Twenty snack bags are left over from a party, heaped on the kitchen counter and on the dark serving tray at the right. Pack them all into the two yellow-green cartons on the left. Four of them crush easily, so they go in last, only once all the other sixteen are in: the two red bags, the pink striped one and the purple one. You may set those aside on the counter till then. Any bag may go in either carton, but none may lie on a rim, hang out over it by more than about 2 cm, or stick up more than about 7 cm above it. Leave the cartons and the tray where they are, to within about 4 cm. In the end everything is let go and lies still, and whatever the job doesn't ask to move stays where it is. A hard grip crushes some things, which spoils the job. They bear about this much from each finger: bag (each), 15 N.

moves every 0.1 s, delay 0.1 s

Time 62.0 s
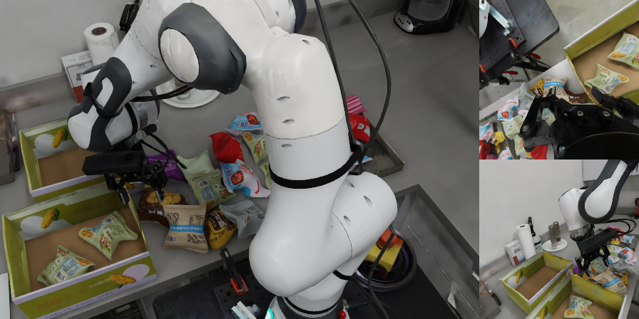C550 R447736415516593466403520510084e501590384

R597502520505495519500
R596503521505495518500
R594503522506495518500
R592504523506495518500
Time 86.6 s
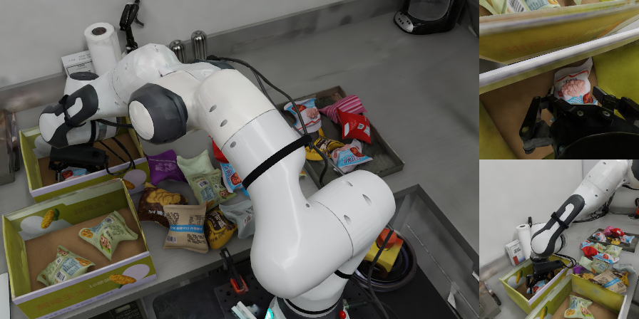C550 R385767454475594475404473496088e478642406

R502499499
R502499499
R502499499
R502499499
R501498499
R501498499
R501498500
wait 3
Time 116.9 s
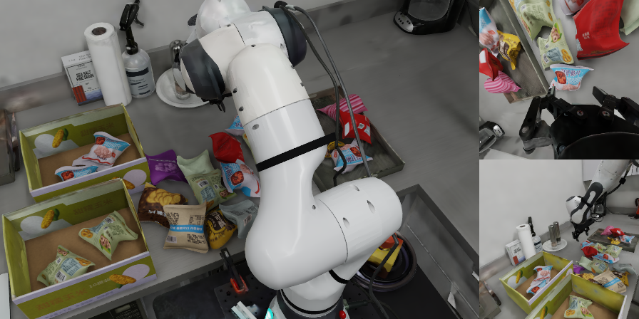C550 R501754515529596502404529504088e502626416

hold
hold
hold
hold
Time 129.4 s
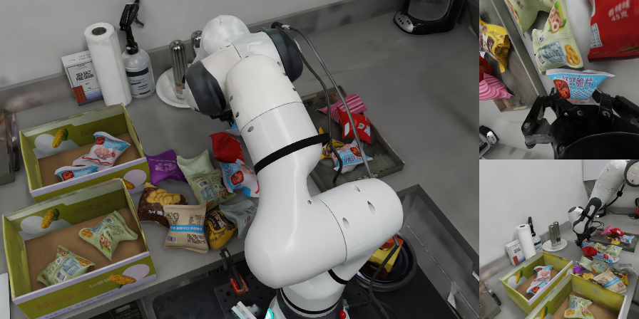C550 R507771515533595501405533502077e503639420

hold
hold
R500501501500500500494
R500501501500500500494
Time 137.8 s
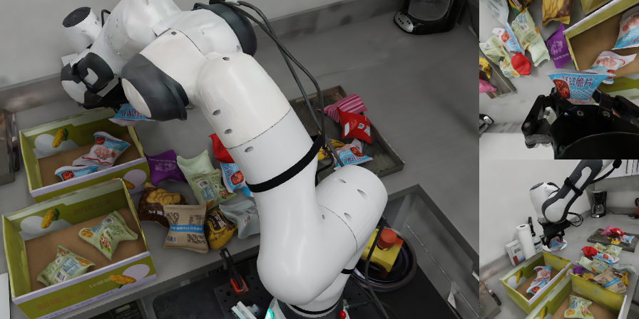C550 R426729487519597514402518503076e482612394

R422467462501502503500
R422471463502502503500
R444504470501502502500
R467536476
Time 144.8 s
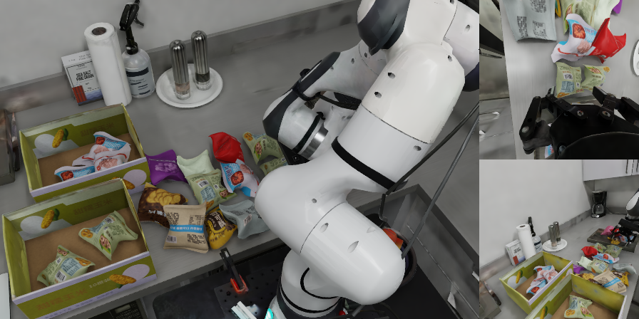C550 R534754462472593525463466586088e570602395

hold
R501499499
R501498498
R501498498
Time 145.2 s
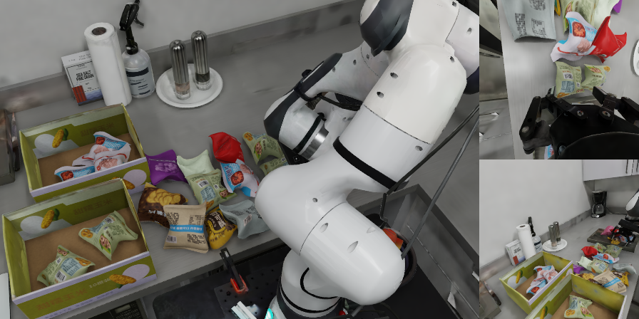C550 R534755463471592525463465586088e571603396

R501498498
R501498498
R501498498
R501498498
R501498498
R501498498
R500498498
R500498498
hold
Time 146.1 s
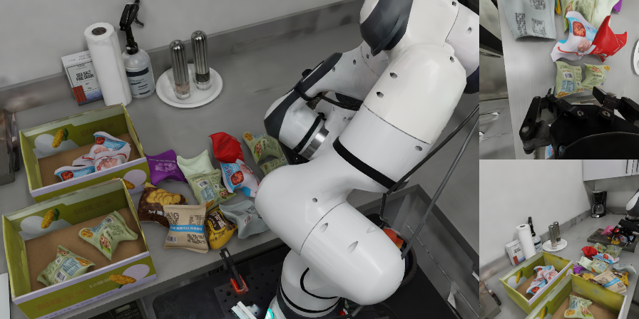C550 R535754463471593525463465586088e571603395

hold
hold
hold
hold
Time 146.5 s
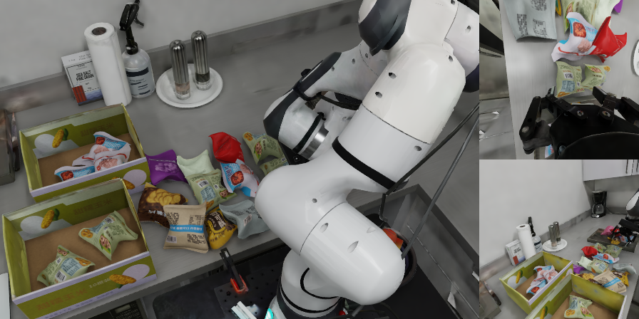C550 R535754462472593525462466586088e570602395

hold
R499504501
R498506502
R497509503
R496511504
R496512506
R496514508
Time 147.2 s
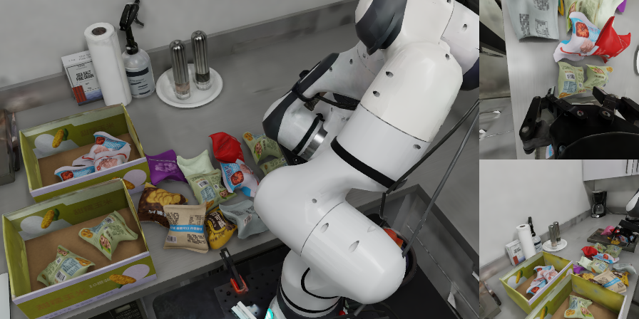C550 R535755461473593524461467586088e569602396

R495515509
R495517510
R494517510
R495516509
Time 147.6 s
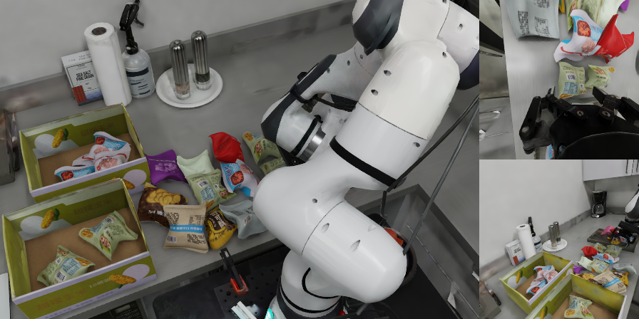C550 R534757462473593523461467586088e569604398

R495516509
R495516509
R494517509
R494518509
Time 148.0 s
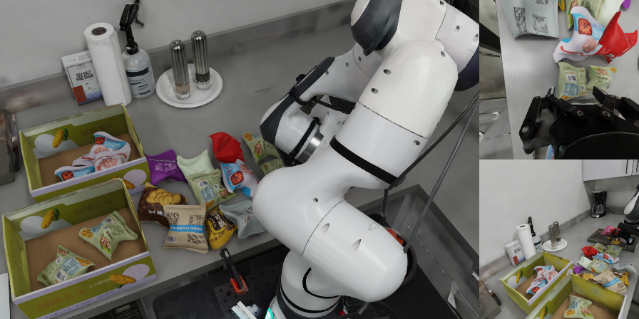C550 R534759462473593523461467586088e569606400

R494518509
R494519509
R494519509
R494519509
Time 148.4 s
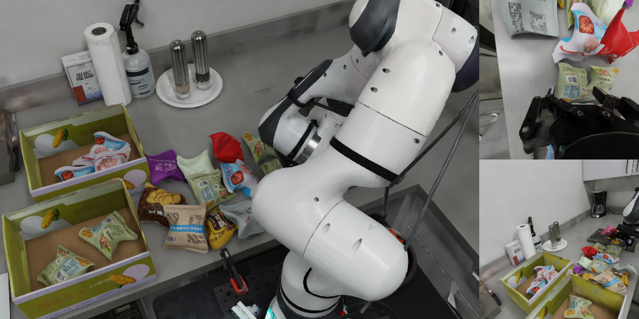C550 R533762463473593524462467586088e569609402

R494519509
R494519509
R494519509
R494519508
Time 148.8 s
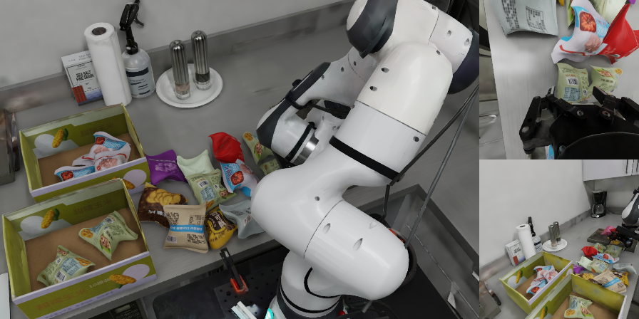C550 R532765464473593524462467586088e569611404

R495519508
R495519508
R495519508
R495518507
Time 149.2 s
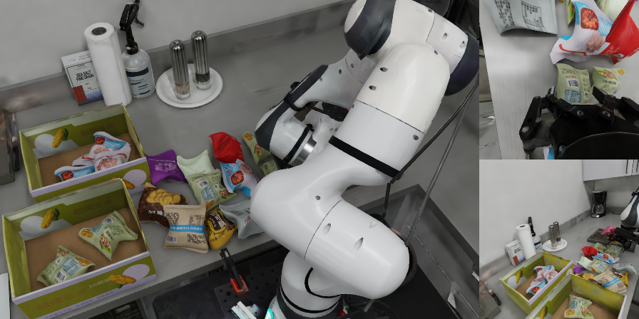C550 R531767465473593524462467586088e569614406

R496516506
R496513505
R497511505
R498510504
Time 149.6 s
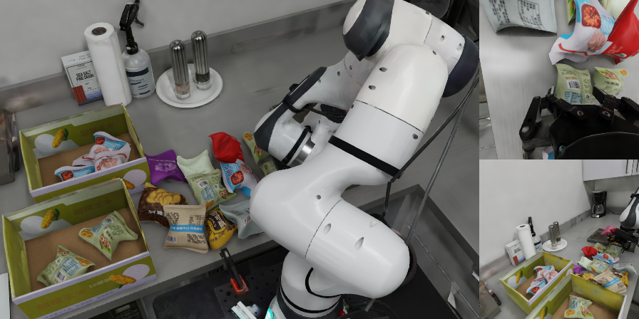C550 R530769466473593524462467587088e569616407

R498510504
R498510504
R498509503
R498507503
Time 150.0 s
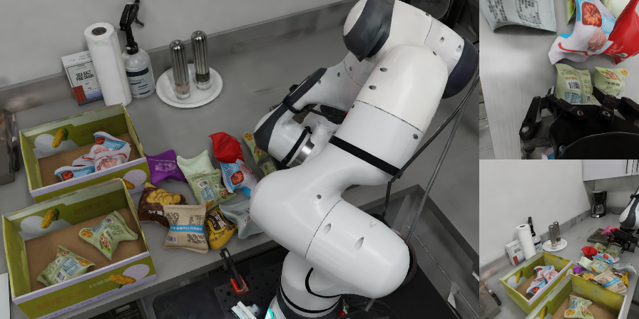C550 R530770466472593524462466586088e569617408

R499504502
hold
hold
R500497499
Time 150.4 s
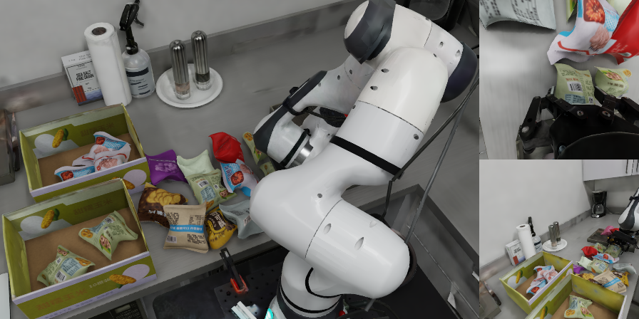C550 R530772467472593525463466586088e570619409

R500497499
R500497499
R500497499
R500497499
R500497499
R500497499
R500497499
R500497499
R500497499
R500498498
R500498498
R499499498
hold
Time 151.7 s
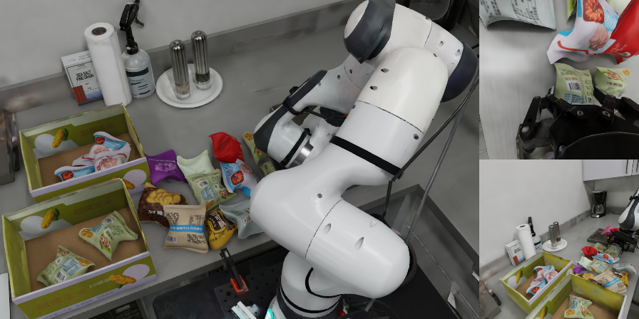C550 R530772467472593525462466586088e570619409

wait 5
R500500500
hold
hold
R500500500500500500495
R500500500500500500495
hold
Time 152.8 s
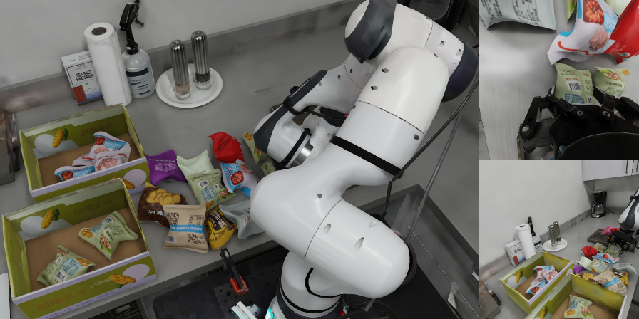C550 R530772467472593525463466586085e570619408

hold
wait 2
R500500500500500500505
R500500500500500500505
hold
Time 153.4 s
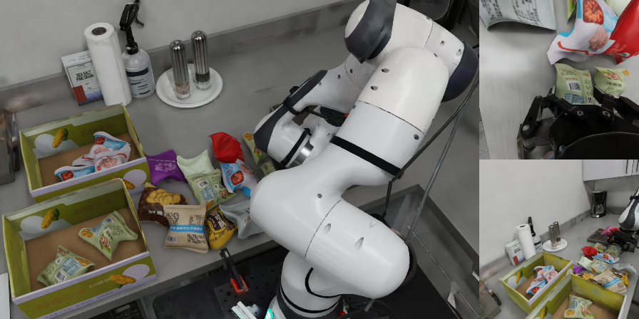C550 R530771467472593525463466586086e570619408

hold
R500500500500500500494
R500501500500500500494
hold
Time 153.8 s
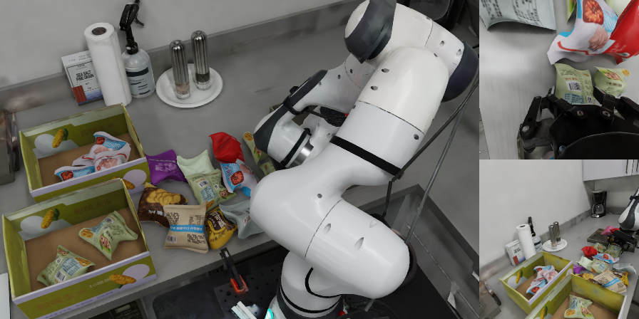C550 R530771467472593525463466586084e570619408

hold
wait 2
R499501500500500500506
R499500500500500500506
hold
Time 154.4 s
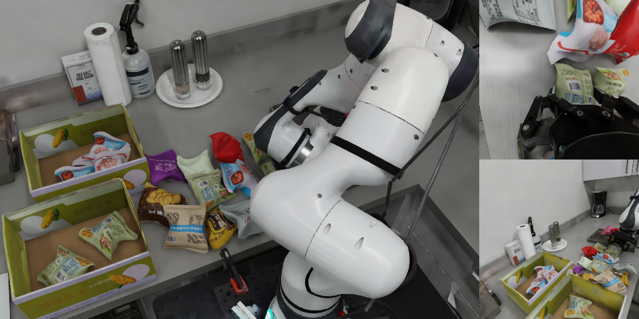C550 R530771467472593525463466586085e570619408

R500500500
R500501500500500500493
R500501500500500500493
hold
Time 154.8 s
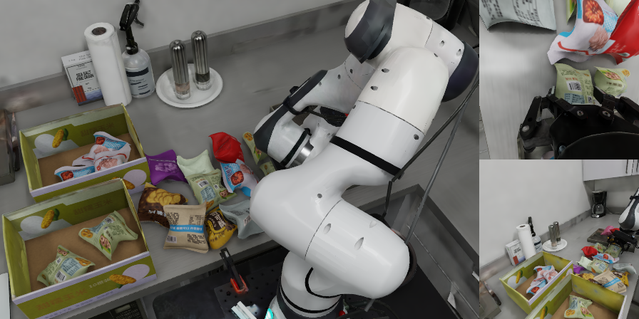C550 R530771467472593525463466586083e570619408

hold
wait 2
R500501500500500500506
R500500500500500500506
hold
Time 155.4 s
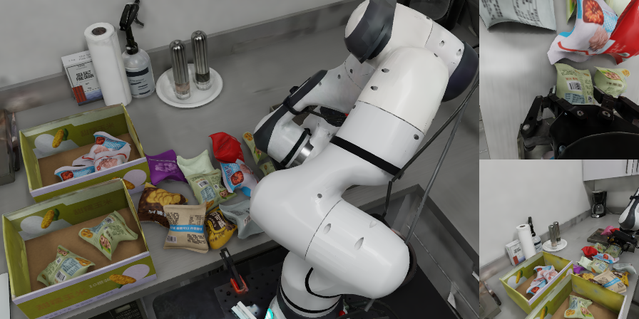C550 R530771467472593525463466586085e570619408

hold
R500501500500500500493
R500501500500500500493
R500501500500500500495
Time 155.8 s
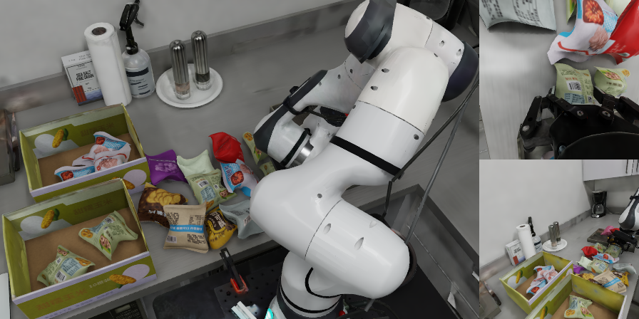C550 R530771467472593525463466586082e570619408

hold
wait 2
R500500500500500500506
R500500500500500500506
R500500500500500500506
